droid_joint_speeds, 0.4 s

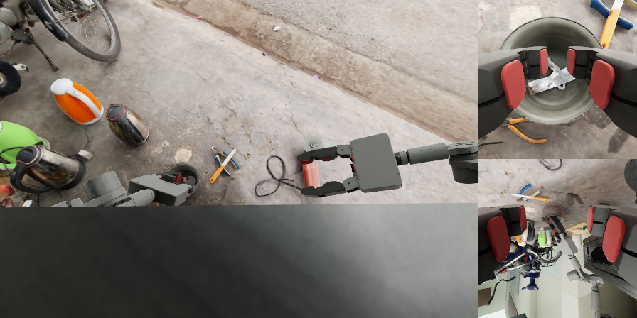R joints 138 -42 -18 45 -6 67 38, 428 -248 253, 1 85 -53, -100 2 1, 106. L joints -83 -71 144 -92 -162 -49 132, 483 241 71, 49 -16 -86, -37 -93 -3, 44. Torso joints 131. Base. Camera 139 1 1048, 41 -1 -91, -1 -100 0

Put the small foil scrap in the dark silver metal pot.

[0.00, 0.00, 0.00, 0.00, 0.00, 0.00, 0.00, 0.00, 0.00, 0.00, 0.00, 0.00, 0.00, 0.00, 0.00, 0.64, 0.000, 0.000, 0.000, 0.000]
